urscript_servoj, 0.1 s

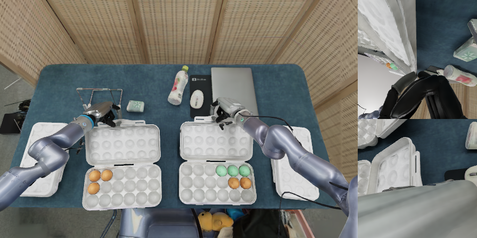R joints 55 -83 30 -63 29 8 -82, 517 -162 121, -19 65 -74, 96 -2 -27, 0, tips 8 100 101, -7 114 145, -17 76 98, -26 86 79, -42 85 69. L joints -36 -87 -59 -72 -49 23 130, 500 210 119, -13 -78 -62, 96 5 -27, 2, tips 9 99 108, 36 106 139, 33 79 88, 40 87 67, 56 85 58. Camera 225 -19 858, 36 -1 -93, 0 -100 1
servoj([0.9647, -1.4423, 0.5302, -1.1082, 0.5064, 0.1458, -1.4338]) # right
rq_move(255) # right
set_thumb([0.008, 0.100, 0.101]) # right
set_index([-0.007, 0.114, 0.145]) # right
set_middle([-0.017, 0.076, 0.098]) # right
set_ring([-0.026, 0.086, 0.079]) # right
set_little([-0.042, 0.085, 0.069]) # right
servoj([-0.6279, -1.5211, -1.0303, -1.2567, -0.8571, 0.4087, 2.2703]) # left
rq_move(250) # left
set_thumb([0.009, 0.099, 0.108]) # left
set_index([0.036, 0.106, 0.139]) # left
set_middle([0.033, 0.079, 0.088]) # left
set_ring([0.040, 0.087, 0.067]) # left
set_little([0.056, 0.085, 0.058]) # left

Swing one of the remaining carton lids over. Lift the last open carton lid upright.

servoj([0.8949, -1.2657, 0.6032, -1.4236, 0.4927, 0.2979, -1.4024]) # right
set_thumb([0.008, 0.100, 0.102]) # right
servoj([-0.5511, -1.3667, -1.0576, -1.5490, -0.7770, 0.5325, 2.0890]) # left
rq_move(255) # left
set_thumb([0.009, 0.099, 0.109]) # left
